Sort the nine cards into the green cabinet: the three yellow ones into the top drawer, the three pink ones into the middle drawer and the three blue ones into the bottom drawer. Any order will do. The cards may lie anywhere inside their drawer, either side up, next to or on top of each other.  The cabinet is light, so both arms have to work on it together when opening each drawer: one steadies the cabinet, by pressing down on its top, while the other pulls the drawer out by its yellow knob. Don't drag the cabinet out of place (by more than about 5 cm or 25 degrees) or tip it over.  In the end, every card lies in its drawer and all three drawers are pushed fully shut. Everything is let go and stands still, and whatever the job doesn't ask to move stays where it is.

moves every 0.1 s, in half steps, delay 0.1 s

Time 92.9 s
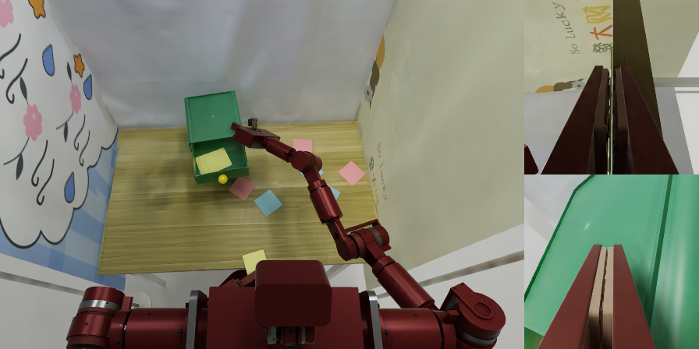C567 R479768416428534560562570535000e566753310 L501825302584500555500600501001e399779223

R500504498
R500504498 L500466496498502506500
R500504498 L500430494495502512500
R500504500 L496430526486500519500
R500504500 L493440562480498526500
R502504498 L492440574482496529500
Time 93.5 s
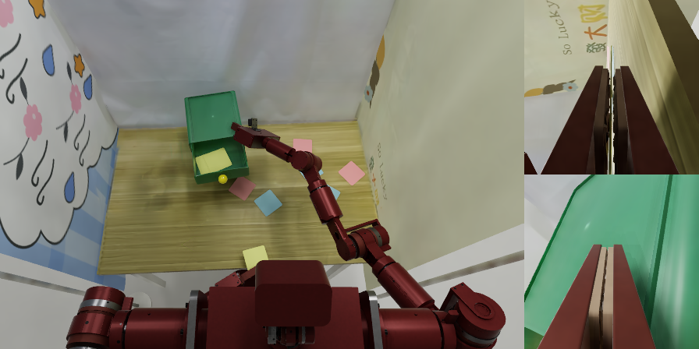C567 R479768417428534560562570535000e566753310 L500812308582518554485598490001e393777224

R502504498 L492438574482496529500
R500504498 L492438574482498529500
R500504500 L492438576482498529500
R500504500 L492436578482498527500
R500504498 L494434578482498527500
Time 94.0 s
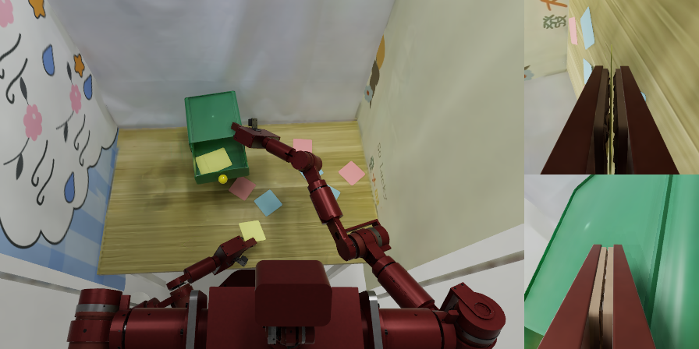C567 R479768416428534560562570535000e566753310 L498797329571550549460587470001e392781252

R500504498 L494434576480496528500
L496430576482496529500
R500504500 L500456544493500515500
L503484512
R500504498
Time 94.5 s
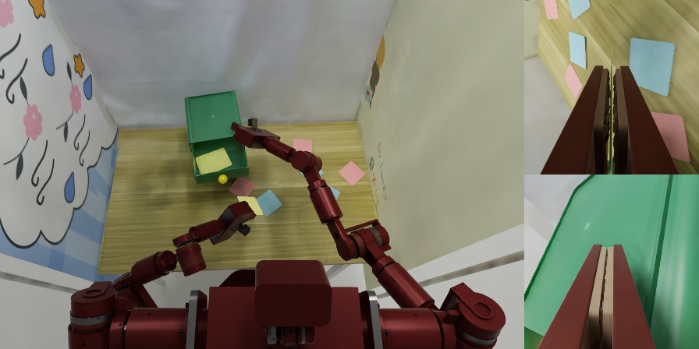C567 R479768417428534560562570535000e566753310 L497784342560567544447574459001e403780286

R500504498 Le507504493
R500504498 Le507504493
R500504498
R500504500
R500504500
R500504498
